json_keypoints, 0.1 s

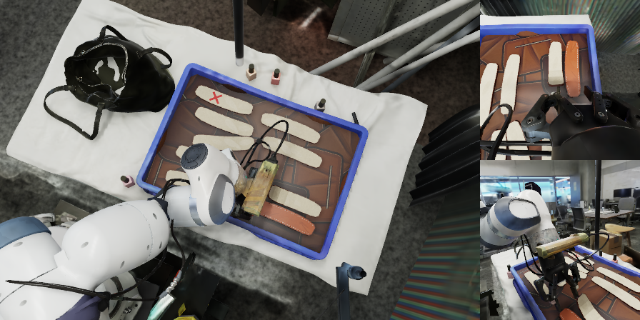R 383 -333 111, -2 -50 -87, -100 6 -1, 62. Camera 229 -324 1272, 21 7 -97, 33 -95 0
{"arm": {"points": [386.0, -272.7, 215.0, 424.3, -335.4, 111.6, 342.2, -330.1, 110.7]}}

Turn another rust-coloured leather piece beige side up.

{"arm": {"points": [404.0, -274.2, 206.5, 440.5, -336.5, 102.3, 358.9, -330.8, 102.4]}}
